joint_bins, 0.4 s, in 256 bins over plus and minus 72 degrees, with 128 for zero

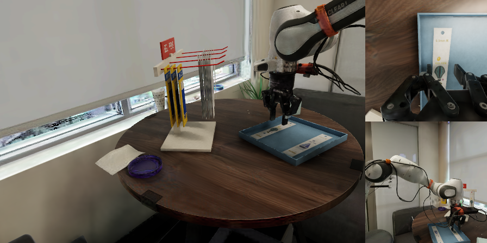R joints -8 16 -3 -104 0 120 -84, 620 -118 39, 1 0 -100, -96 28 -1, 47. Camera 302 626 386, 67 -63 -39, -71 -70 -9

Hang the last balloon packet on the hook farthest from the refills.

128 129 128 127 128 130 128 136
